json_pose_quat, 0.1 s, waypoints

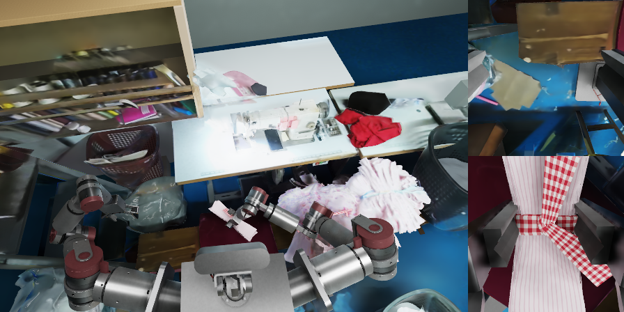R 343 -5 -88, 23 22 -95, 74 -67 3, 39. L 315 462 145, -2 -1 -100, 3 -100 1, 82. Camera -120 -11 1279, 53 -2 -85, -9 -100 -3
{"right": {"position": [0.343, -0.005, -0.088], "rotation": [0.053, -0.901, -0.403, -0.151], "gripper": 0.039}, "left": {"position": [0.315, 0.462, 0.145], "rotation": [0.006, 1.000, 0.013, -0.009], "gripper": 0.082}}

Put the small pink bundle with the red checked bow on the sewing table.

{"right": {"position": [0.345, 0.021, -0.054], "rotation": [0.062, -0.871, -0.458, -0.169], "gripper": 0.000}}
